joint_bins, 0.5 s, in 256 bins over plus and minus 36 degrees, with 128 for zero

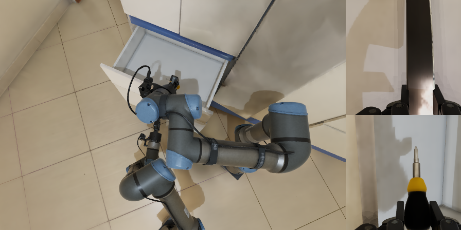R joints -50 -92 -73 -122 52 25, 518 -260 530, 22 -63 -74, 26 -70 67, 27. L joints -105 -148 -108 76 52 -91, 560 -159 178, 60 -80 0, 0 0 100, 23. Camera 293 -14 1269, 18 -19 -97, -71 -70 0

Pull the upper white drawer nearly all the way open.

124 128 129 130 127 123 0 128 128 128 128 128 128 0
